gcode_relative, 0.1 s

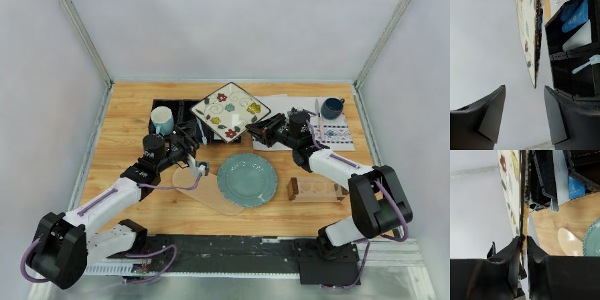R 361 -62 190, 68 66 -33, -26 -20 -94, 8. L 325 125 222, 69 -68 -24, -17 17 -97, 55. Camera -172 10 947, 51 2 -86, 2 -100 -1

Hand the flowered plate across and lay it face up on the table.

T1 G91 G1 X0.2 Y0.1 Z-0.3 A0.0 B0.0 C0.0 S0.0
